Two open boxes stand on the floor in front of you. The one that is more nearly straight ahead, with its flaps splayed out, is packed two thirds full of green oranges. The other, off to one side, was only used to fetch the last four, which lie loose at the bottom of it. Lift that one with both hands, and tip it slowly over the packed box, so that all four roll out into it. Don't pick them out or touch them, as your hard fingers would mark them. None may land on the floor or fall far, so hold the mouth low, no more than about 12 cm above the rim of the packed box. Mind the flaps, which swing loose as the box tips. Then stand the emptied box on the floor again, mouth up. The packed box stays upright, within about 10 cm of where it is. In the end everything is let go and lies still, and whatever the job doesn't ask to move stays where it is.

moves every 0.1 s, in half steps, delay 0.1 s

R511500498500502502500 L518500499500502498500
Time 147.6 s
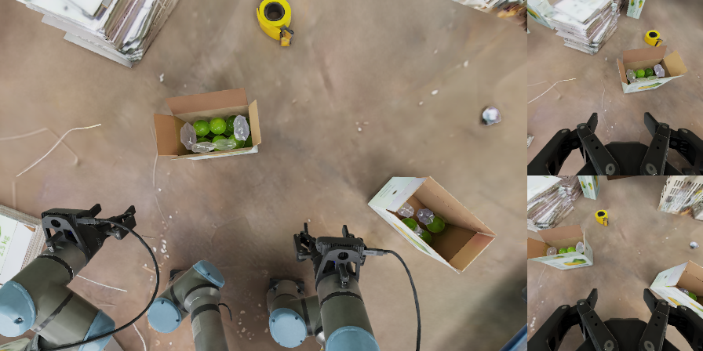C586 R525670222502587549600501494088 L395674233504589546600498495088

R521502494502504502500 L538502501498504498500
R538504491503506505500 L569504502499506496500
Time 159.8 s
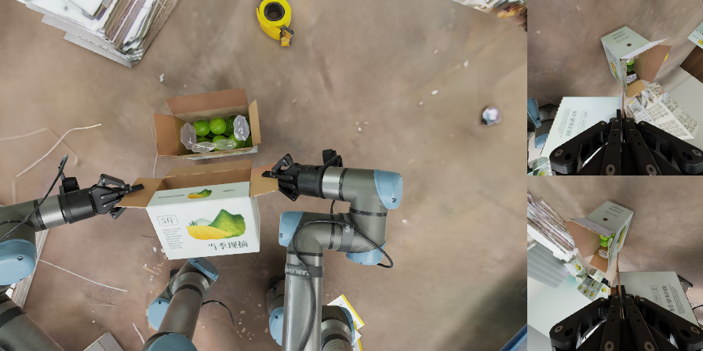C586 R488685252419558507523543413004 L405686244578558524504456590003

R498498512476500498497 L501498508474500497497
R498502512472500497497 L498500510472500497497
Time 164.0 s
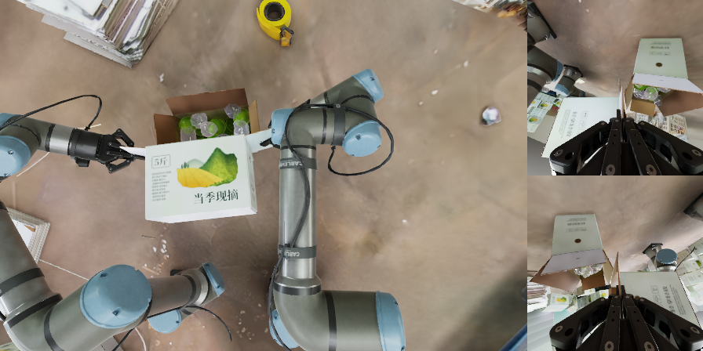C586 R486696271422556471524483404003 L403696262582556487504517599003

R518476434544500504497 L519476438542500504498
R532464423544500504497 L532464426542502504498
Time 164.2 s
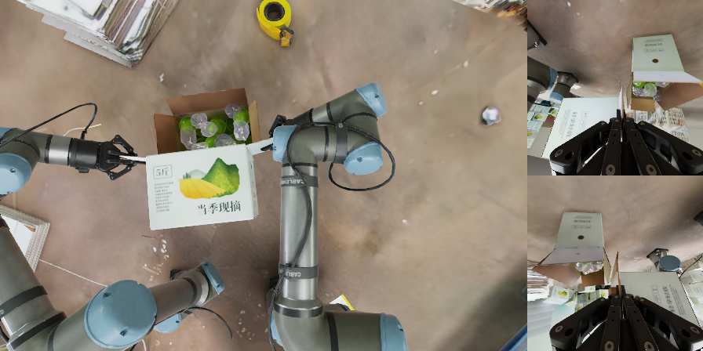C586 R488694267422557477524493403003 L404694258581558492504507600003

R539458422544500504497 L538460428544502504498
R550456436542500504497 L550456446544504504498
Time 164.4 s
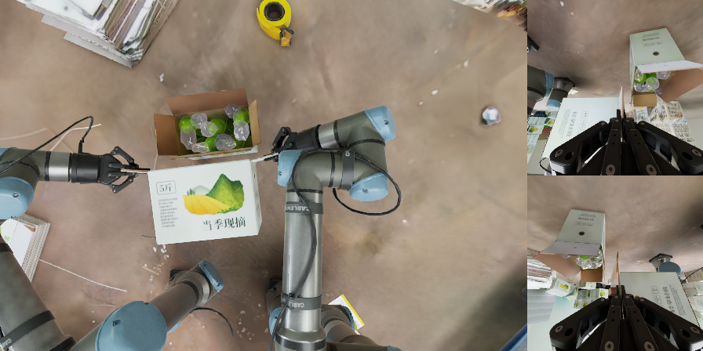C586 R492690258421560487524510403003 L409690250580559501505490599003

R556460449542500504497 L556458461544506506498
R571464466542498502497 L571464480542510506498
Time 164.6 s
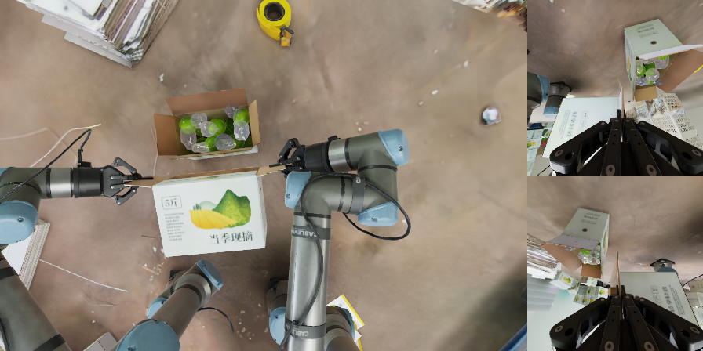C586 R496687255420560493523519405003 L412687248580560507507480598003

R583470468542498502497 L582470484542512506498
R601478470541500499497 L601478492540514505498
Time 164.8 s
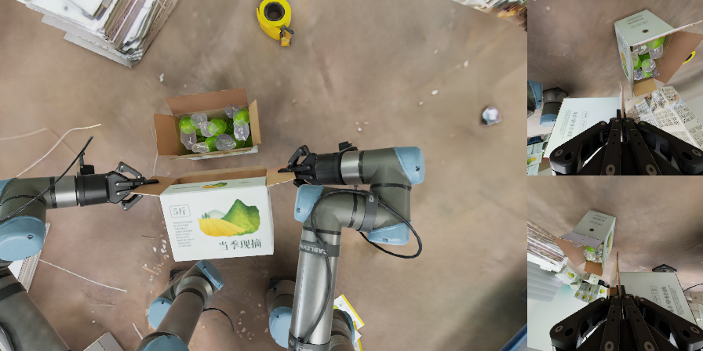C586 R505683251420560502524535409003 L422684246579560513512465593003

R610486467539502499497 L611484494538516505498
R618490467535502496497 L620488498533520506498
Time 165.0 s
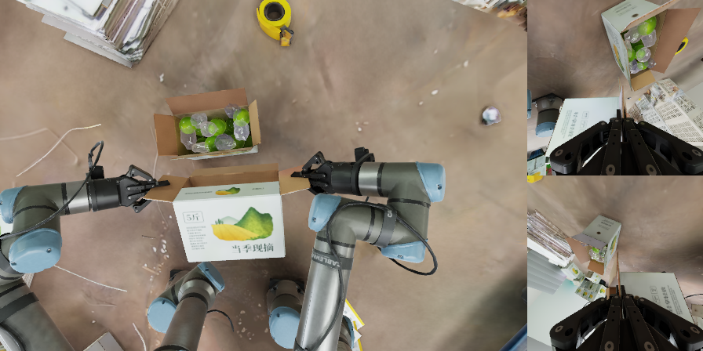C586 R513682249420560508524543413003 L429683246579560515516457589003

R620492465531500496497 L622490498531522506498
R623492463528500493497 L624492498529524507498
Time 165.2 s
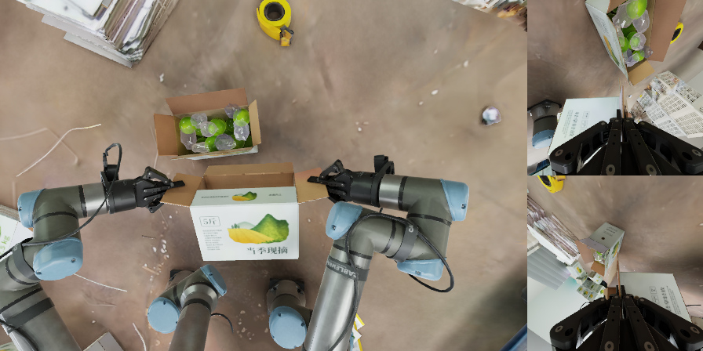C586 R523682246421560514524551418003 L440682245578560516523449583003

R623492463526500491497 L626492499527524507498
R621494463525502488497 L626492501525524507498
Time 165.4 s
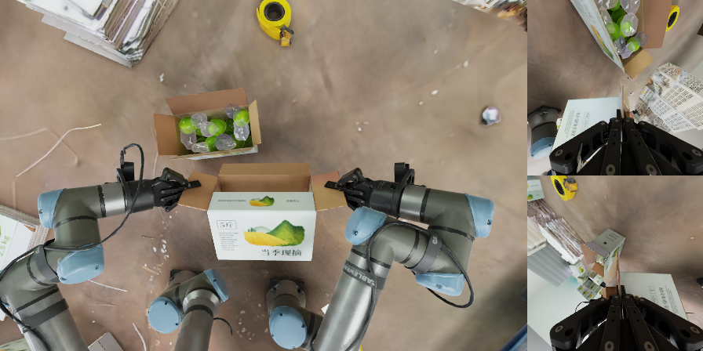C586 R534681243422560519525558422003 L451681245578561515530442576003

R621494463523502488497 L628492503523524508498
R619496461519504487497 L628494503521526508498
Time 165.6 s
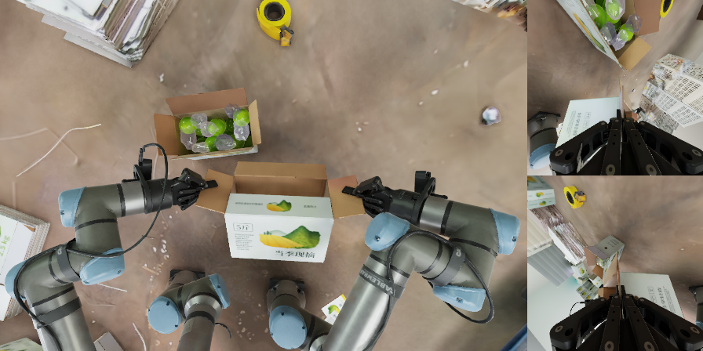C586 R545680239425561525527562427003 L462680246578561514537438569003

R619496461517504487497 L628494503519528509498
R615496458517504487497 L628496503521528508498
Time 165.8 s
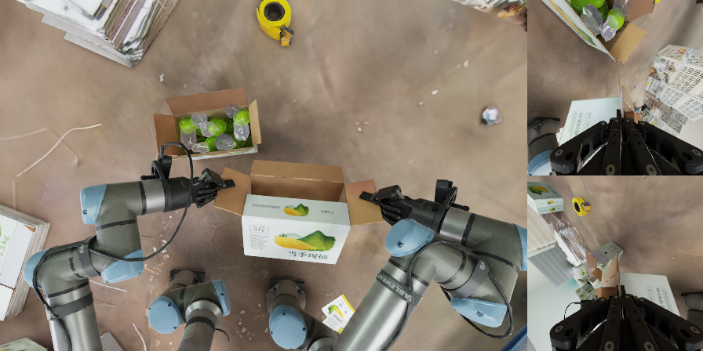C586 R556680236428563529528565429003 L474680246577563511544435562003

R615498458517504485497 L628496503521528508498
R614500456517504483497 L628498501523528508498
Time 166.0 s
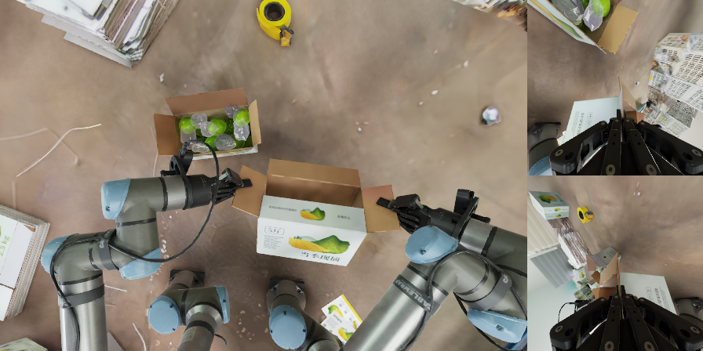C586 R566679232431564533531568433003 L485680246576564509551432553003

R612502455517506483497 L626498501523528510498
R610502453518506481497 L628502501525528511498
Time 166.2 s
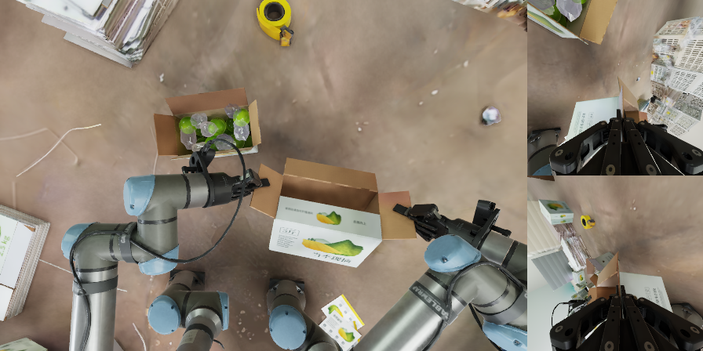C586 R576679228435566538533569436003 L497679246575566507557430543003

R608504453516506479497 L628504501525530509498
R606506452516508477497 L628506501527530509498
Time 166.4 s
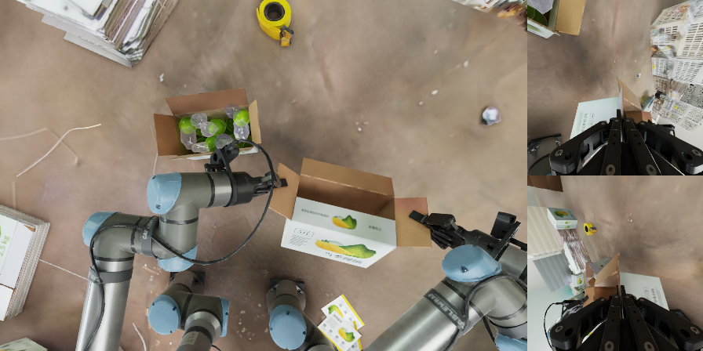C586 R588680223442568544537571440003 L511680246573568505564429529003

R606510452516508477497 L628508499527530509498
R607514448517510475497 L635512498529530509498
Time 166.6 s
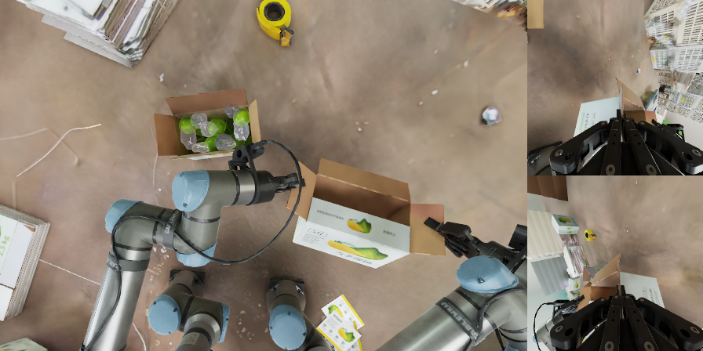C586 R595680220447569548540571442003 L520680246572569504568429520003

R607520446515510472497 L638516499529530509498
R607524446514512470497 L643522498533532508498
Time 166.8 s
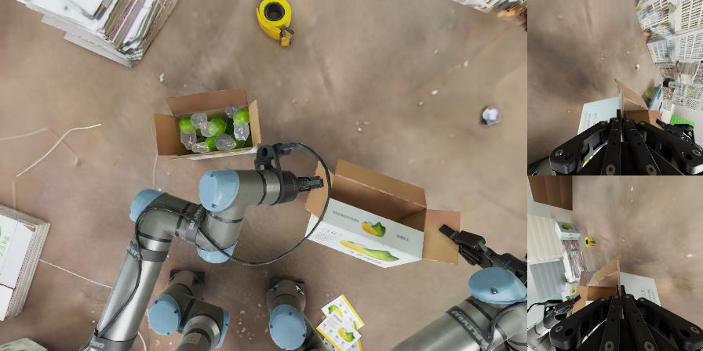C586 R605681215454571553544570444003 L532682246570571504571430507003

R607528446514512470497 L643526498533532508498
R603536446512514468497 L643534496535532506498
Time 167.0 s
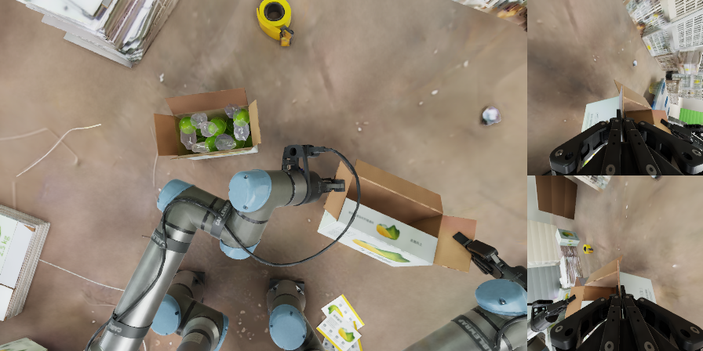C586 R615684210463573558549568446003 L545684246569573504573432492003

R601542445512516466497 L645538496535530506498
R597552447510518465497 L641550495538528505498
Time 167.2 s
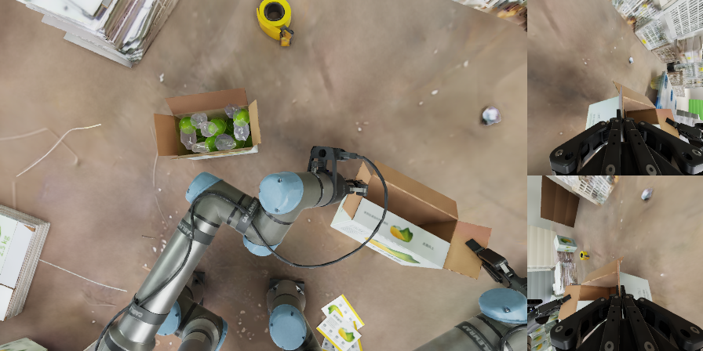C586 R624687205474574563553565446003 L558687246568573506573435478003

R593556448510518465497 L639556495536528504498
R584572452508518467497 L631572493536526503498
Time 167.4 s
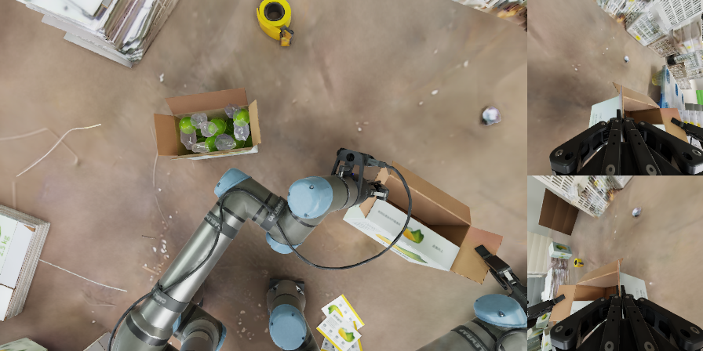C586 R634693200489573567558560445003 L573693245567573509570440461003

R579584455506518467497 L625580494534524502498
R565592465503516472497 L605592495528520501498
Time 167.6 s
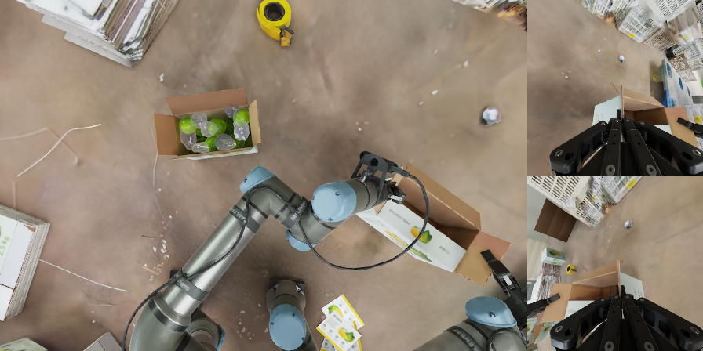C586 R641701196500573569561555442003 L584701244568573512567446450003

R556596472502514476497 L588592496524516500498
R542590483500508488497 L560588495512510500498
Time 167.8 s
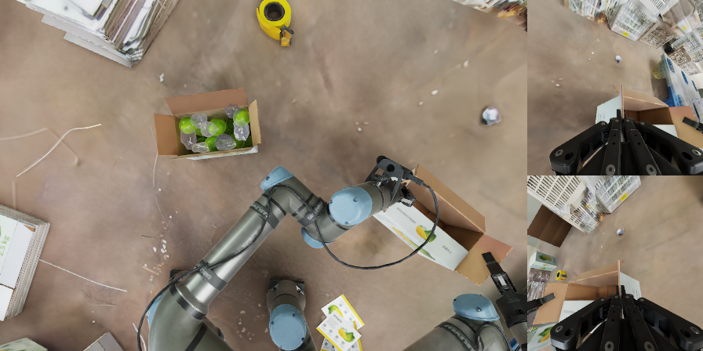C586 R645707194506572569562551441003 L590707244568572513566448445003

R535584488501504494497 L544580494506504499498
R521562494 L525560496
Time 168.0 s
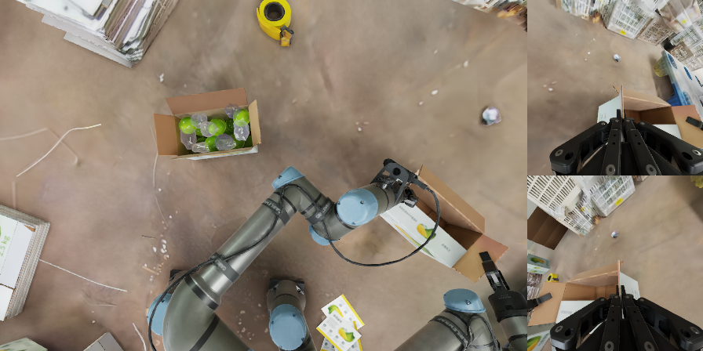C586 R648714193509572569562550440003 L594714244568572514564450442003

R513548494 L517548497
R504524499 L506526499
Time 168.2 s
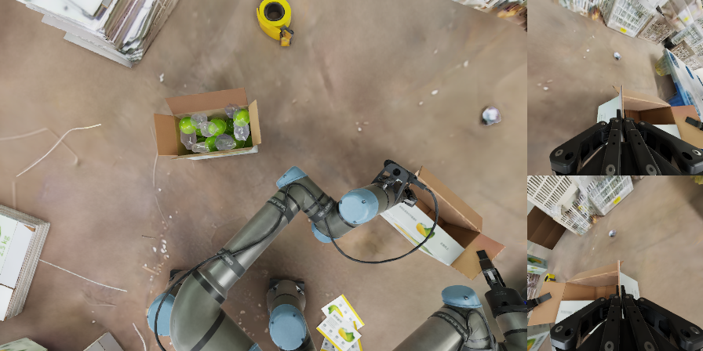C586 R650719193509571569562550440003 L596719244568572514564450442003

R502514498 L502512498
hold
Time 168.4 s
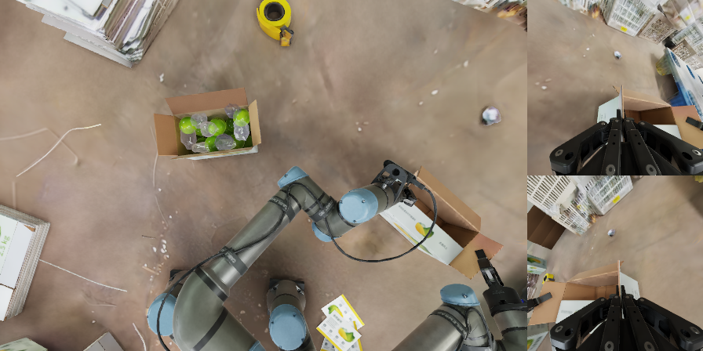C586 R650720192509571569562550440003 L596720244568572514564450442003

hold
hold
R500502500500500500540 L500502500500500500540
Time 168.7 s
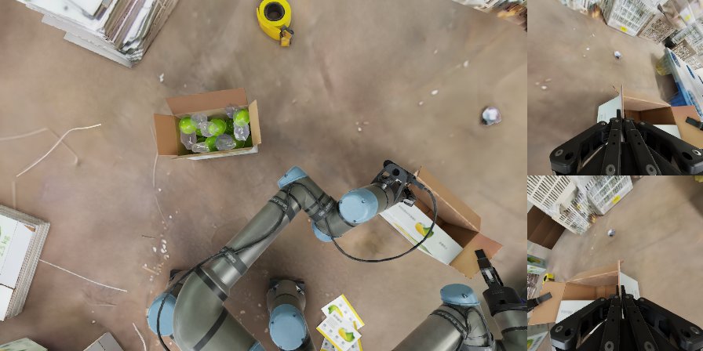C586 R650720192509571569562550440003 L596720244568572514564450442003

R500504500500500500540 L500502500500500500540
R500504500500500500540 L500504500500500500540
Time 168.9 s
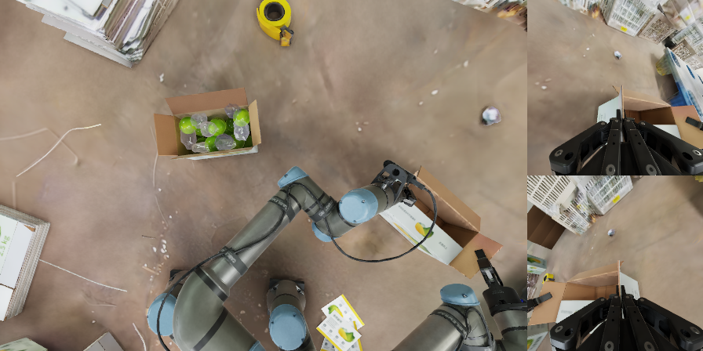C586 R650721193509571569562550440016 L596720243568572514564450442017

R500504500498500500540 L500504500500500500540
R498488498498500500540 L498490498500500500540
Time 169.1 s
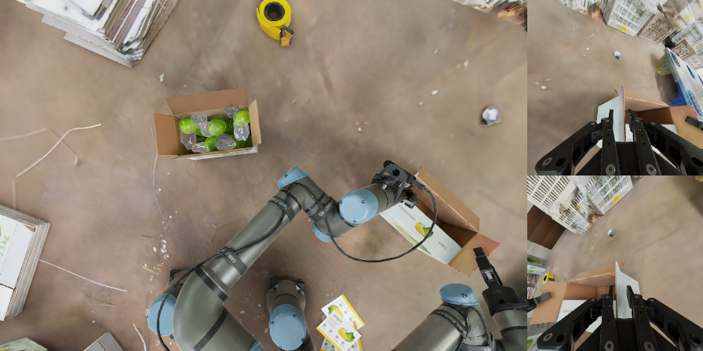C586 R650721192509571569562550440041 L596720243569571514564450442042

R495474495500500500540 L495474495500500500540
R492448490500500500534 L489450492500500500533
